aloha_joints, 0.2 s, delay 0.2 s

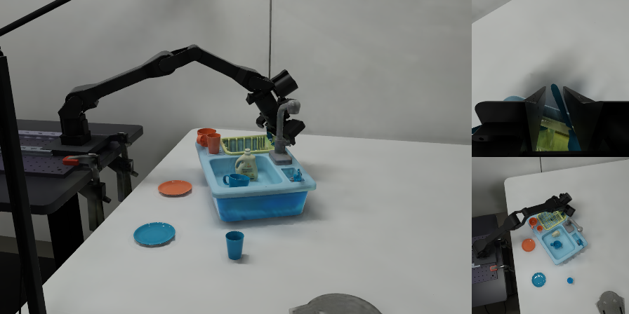R joints 20 159 132 -31 -9 -20, 590 244 100, 44 32 -84, 66 -75 6, 28. Camera 695 -1136 590, -18 91 -37, 98 20 0
[0.352, 2.779, 2.309, -0.540, -0.151, -0.342, 0.32]

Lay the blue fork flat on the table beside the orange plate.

[0.322, 2.798, 2.338, -0.553, -0.244, -0.509, 0.17]
